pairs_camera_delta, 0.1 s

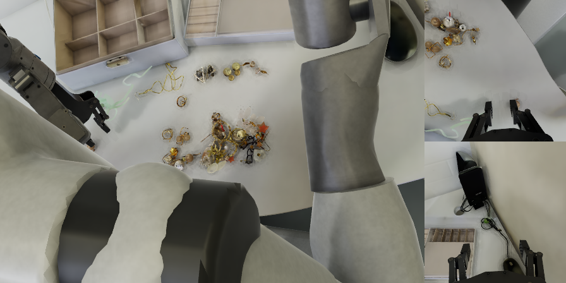R 156 -278 713, 23 -58 78, 94 -6 -32, 72. L -193 -13 945, 43 49 76, -74 67 -1, 28. Camera 813, -31 -35 -88

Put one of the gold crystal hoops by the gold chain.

L: position x=+36 y=-4 z=-11 rotation rx=+3.1 ry=-2.5 rz=+0.0 grip=+1
